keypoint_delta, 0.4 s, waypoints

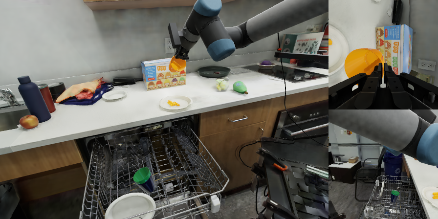R 55 117 791, -29 59 75, -15 -80 57, 3. Camera 366, -3 45 89, 100 7 0

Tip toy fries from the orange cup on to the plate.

R505512526510514488510524486
